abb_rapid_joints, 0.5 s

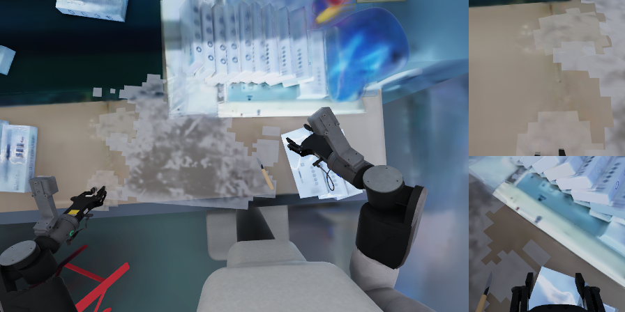R joints -17 10 -4 -135 -47 68 68, 342 -130 114, 50 33 -80, 55 -83 0, 57. L joints 52 28 -45 -107 -14 41 -43, 201 520 17, 48 -2 -88, -6 -100 -1, 24. Camera 277 63 701, 2 0 -100, -5 -100 0
T_ROB_R: MoveAbsJ [-16.6,9.7,-4.0,-135.2,-47.1,68.1,67.6], vmax, fine, tool0;
T_ROB_R: g_MoveTo 57.1;
T_ROB_L: MoveAbsJ [51.9,28.3,-45.5,-107.2,-13.8,40.7,-43.1], vmax, fine, tool0;
T_ROB_L: g_MoveTo 24.3;

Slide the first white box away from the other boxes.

T_ROB_R: MoveAbsJ [-12.3,9.3,-4.9,-129.2,-46.4,65.9,67.9], vmax, fine, tool0;
T_ROB_R: g_MoveTo 30.9;
T_ROB_L: MoveAbsJ [54.4,28.4,-49.3,-113.6,-15.0,45.9,-44.9], vmax, fine, tool0;
T_ROB_L: g_MoveTo 0.0;
